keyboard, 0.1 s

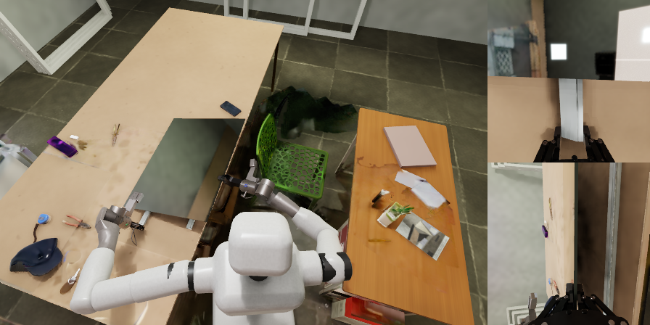R -127 1143 643, -85 33 42, 32 94 -10, 5. L -531 1264 433, 5 98 17, 96 -1 -27, 30. Camera 1288, -1 84 54, 100 1 0

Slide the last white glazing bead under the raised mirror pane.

R> x5 L> d1 w3 x30
